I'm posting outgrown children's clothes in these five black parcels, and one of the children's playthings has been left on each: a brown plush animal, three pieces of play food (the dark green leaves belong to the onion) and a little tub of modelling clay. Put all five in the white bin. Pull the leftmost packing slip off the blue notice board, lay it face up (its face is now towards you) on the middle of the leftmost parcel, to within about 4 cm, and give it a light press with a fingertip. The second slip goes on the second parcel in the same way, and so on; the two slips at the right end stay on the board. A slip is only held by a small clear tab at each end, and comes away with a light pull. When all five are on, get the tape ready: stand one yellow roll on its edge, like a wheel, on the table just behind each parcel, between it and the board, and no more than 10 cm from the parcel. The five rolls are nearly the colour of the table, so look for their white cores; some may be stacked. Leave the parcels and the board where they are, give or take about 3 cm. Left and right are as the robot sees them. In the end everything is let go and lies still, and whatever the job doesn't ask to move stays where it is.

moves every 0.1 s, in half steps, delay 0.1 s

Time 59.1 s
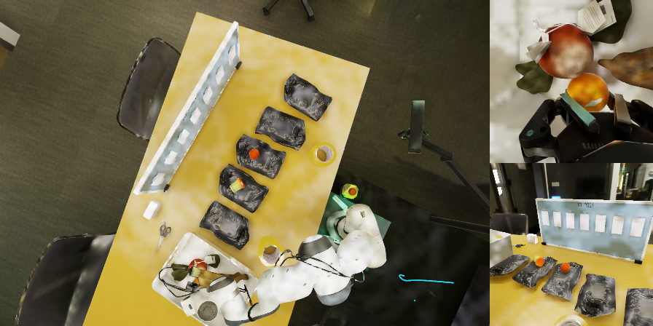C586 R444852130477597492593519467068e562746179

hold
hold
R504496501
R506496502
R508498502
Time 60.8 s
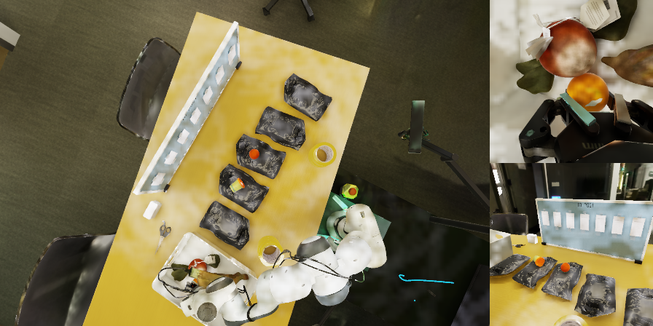C586 R444852130477597493592520466068e561747178

hold
hold
R500500500500500500520
R500500500500500500520
R500500500500500500520
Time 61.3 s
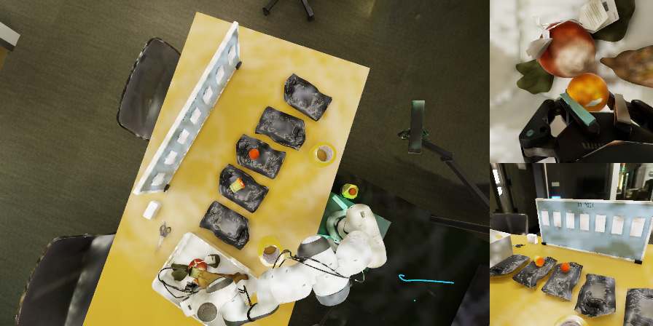C586 R444852130477597493592519466074e562747178

R500500500500500500513
hold
hold
hold
hold
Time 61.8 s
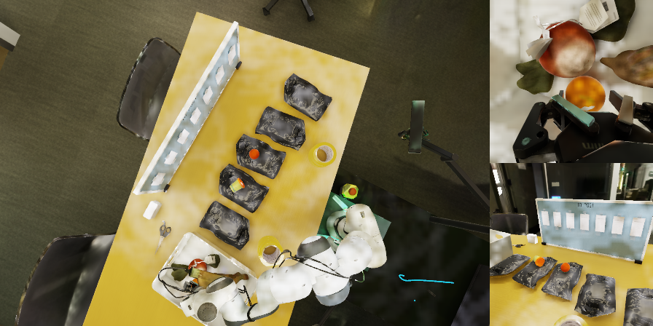C586 R444852130477597493592519466087e562746179

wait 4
R506472502
R513442504
R524398509
R535366515
R546350527498502499500
R556348536497504497500
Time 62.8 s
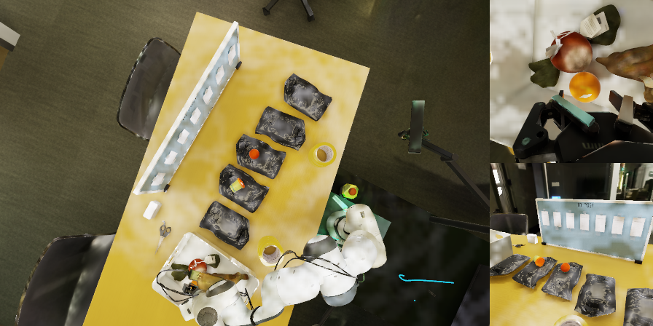C586 R446835133476597495592521466087e569740181

R560362556495508494500
R564376572494512494500
R555410580494512494500
R549440580492512493500
R544462576492512491500
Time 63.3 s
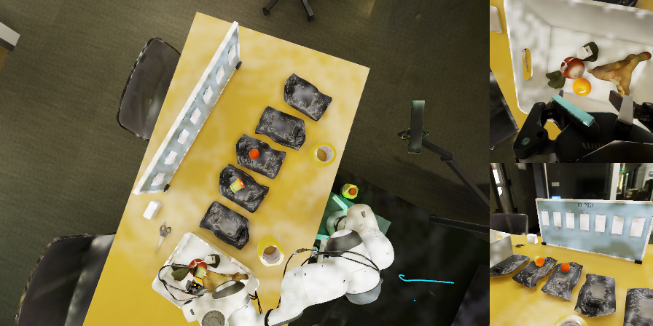C586 R456811147478597498589519459087e582730187

R532482554492508493500
R527490554494508494500
R526494558492508493500
R529494569492510493500
R522494557491508495500
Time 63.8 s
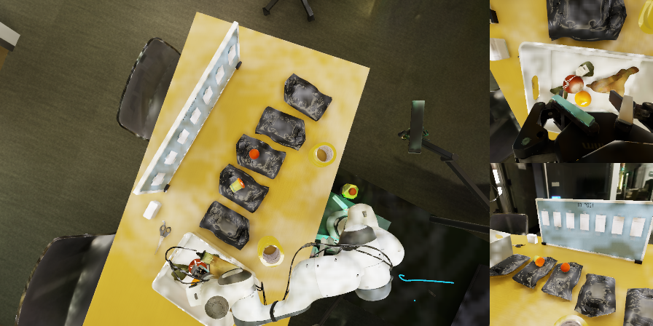C586 R461808162482598500586516451087e589726191

R524494559491508495500
R525496562491508495500
R527498569491508495500
R521498554493506496500
R522502557493506496500
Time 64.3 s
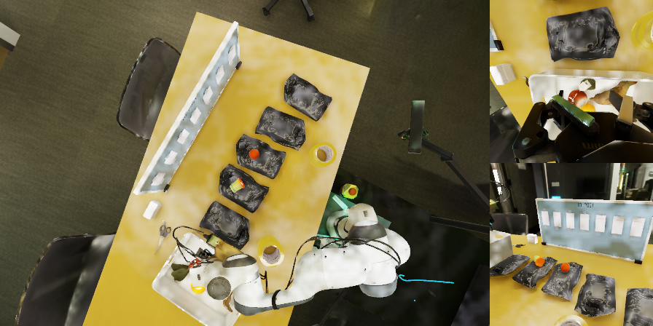C586 R466808177485599501581513443087e593725194

R522504559491506495500
R523506570491508495500
R517504555490506497500
R518504558492506498500
R519506560492506498500
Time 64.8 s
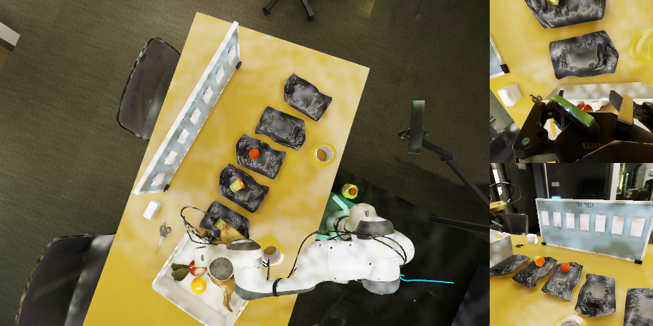C586 R471809191488599502576510436087e597723197

R521510567493506496500
R517508555492504498500
R516510557492504498494
R515510559490506497494
R517514568490508497500
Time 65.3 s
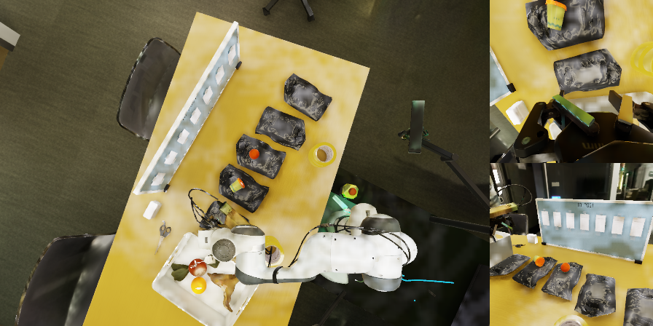C586 R476812205492600503571508430081e599723199

R511510553492504500500
R512512556492504500500
R512514558492506500500
R515516567492508498500
R508514555492504500500
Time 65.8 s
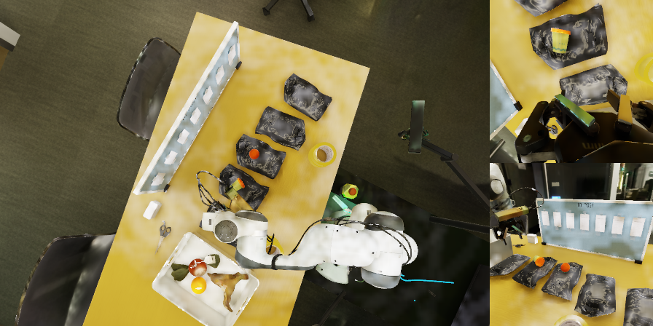C586 R480815219496600503565505424081e599723201

R508516557492504500500
R507518561492506500500
R507522565492508498500
R502520555492506500500
R497520549494504500494
